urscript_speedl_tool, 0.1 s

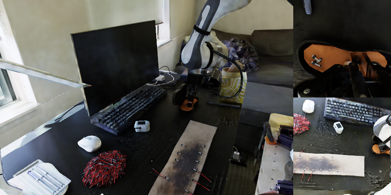R 190 469 874, -12 99 4, -34 0 -94, 15. Camera 497, -2 44 90, 100 5 0

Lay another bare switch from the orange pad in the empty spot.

speedl(in_tool([0.000, 0.000, 0.000, 0.00, 0.00, 0.00]), a=5)
rq_move(211)
